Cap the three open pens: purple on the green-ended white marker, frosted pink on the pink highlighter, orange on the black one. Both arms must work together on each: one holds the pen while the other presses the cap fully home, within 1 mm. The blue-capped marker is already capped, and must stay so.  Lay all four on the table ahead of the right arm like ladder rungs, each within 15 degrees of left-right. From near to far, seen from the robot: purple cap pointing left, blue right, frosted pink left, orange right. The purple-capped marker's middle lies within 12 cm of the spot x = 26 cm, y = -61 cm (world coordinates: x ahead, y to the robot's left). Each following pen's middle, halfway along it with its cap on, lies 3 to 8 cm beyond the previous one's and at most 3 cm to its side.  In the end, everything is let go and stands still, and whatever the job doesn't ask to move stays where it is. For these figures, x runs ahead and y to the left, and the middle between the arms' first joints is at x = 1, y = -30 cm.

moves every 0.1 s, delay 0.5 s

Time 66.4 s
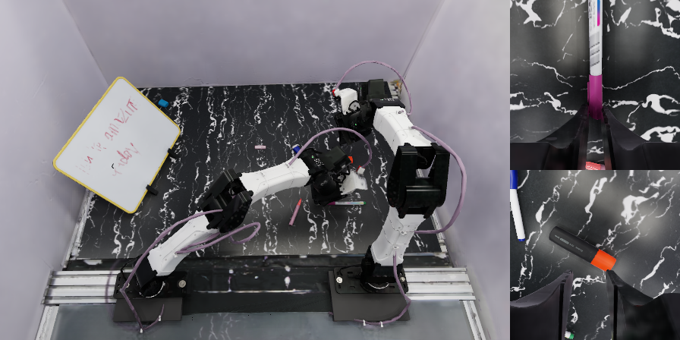C560 R573717406474587543586500551034 L558740359549587498502497400012

L503503500503500500490
L503503500503500500490
L502503499
L501502499
hold
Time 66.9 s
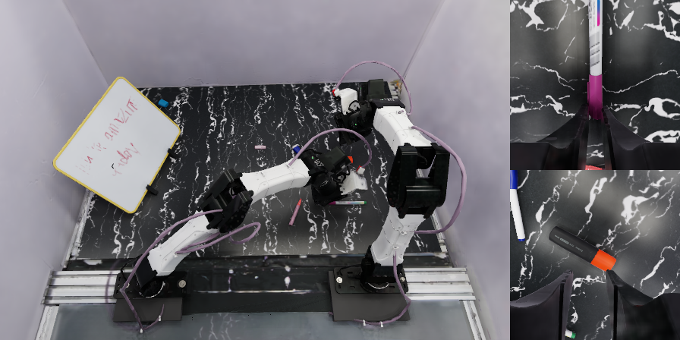C560 R573717406474587543586500551034 L558741360550587499502498400012

hold
hold
hold
hold
hold
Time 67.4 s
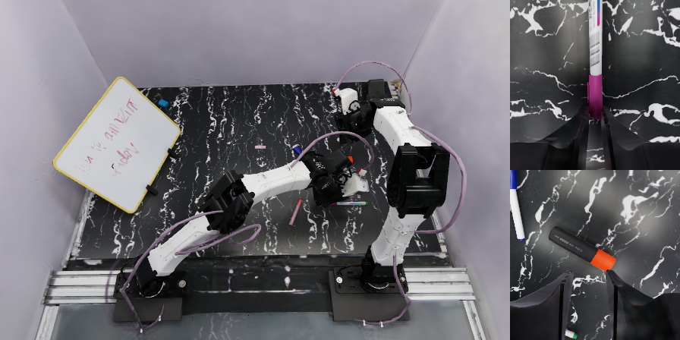C560 R573717406474587543586500551034 L559741359550587502502501400012

hold
hold
hold
L500500500500501500519
L500500500500501500519
L500500500500501500517
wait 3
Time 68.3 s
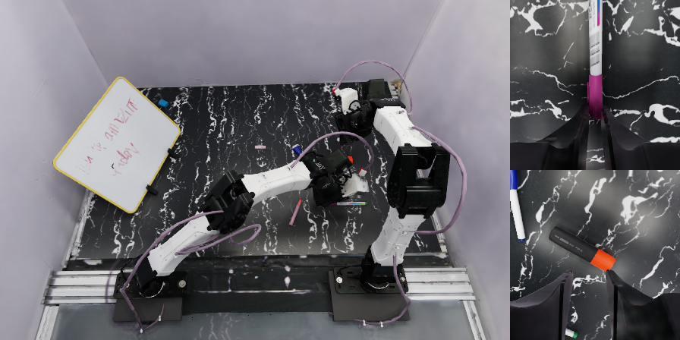C560 R573717406474586543586500551034 L559742359550587502502501400013

hold
L500489499
L500478499
L495465505
L491454512500500498500
L486451515500501497500
L475456521
L469455529500500496500
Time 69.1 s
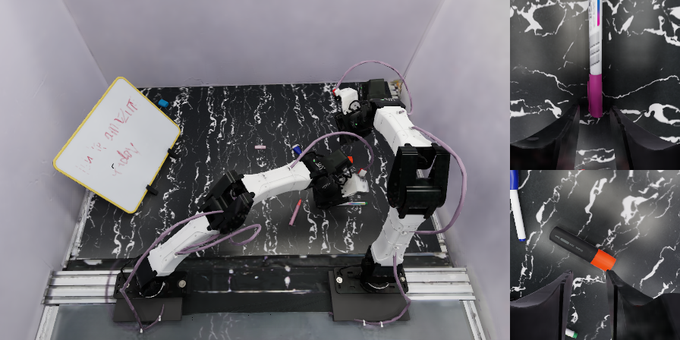C560 R573716406474586543586500551034 L559741359549587501502500400030

L468449533502500493500
L477453525503501492500
L476460523502502492500
L476469523502503492500
L471475527501503493500
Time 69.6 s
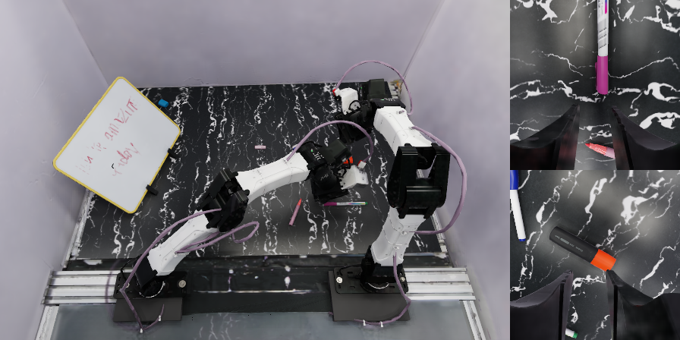C560 R573716406474586543586500551034 L555734362548588500502499400030

L478477524502503493500
R488503499 L478474528503502492500
R477506499 L476473527503503491500
R466509498 L473473528503503490500
R470508500 L479474524503503491500
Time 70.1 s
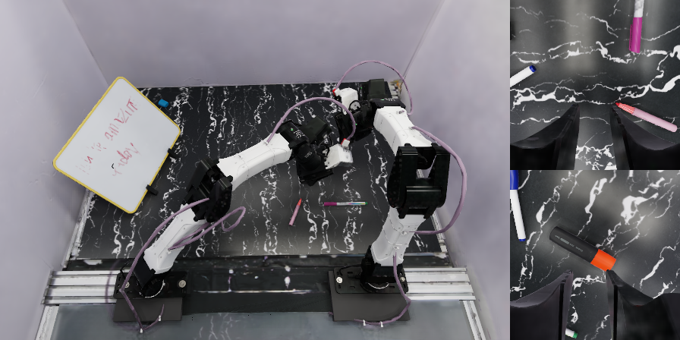C560 R573716406474586543586500551034 L545725373552585500503498400030

R470509502 L477476527504502491500
R472509505502503499500 L477478527504503491500
R469513505501504498500 L474480528503504490500
R475512504501504498500 L479479523503503491500
R473517504501503499500 L476482525503503491500
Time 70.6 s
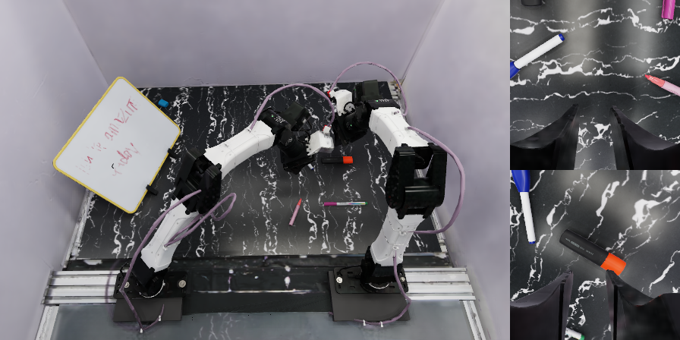C560 R567718404473587541585502553034 L534723383556583500504497400030

R474522504500504499500 L476485525503503492500
R473527504500504498500 L475488525503504491500
R477525505499504498500 L479489522503503493500
R480528504499503498500 L481494520502503493500
R487527505499503498500 L486498515501503494500
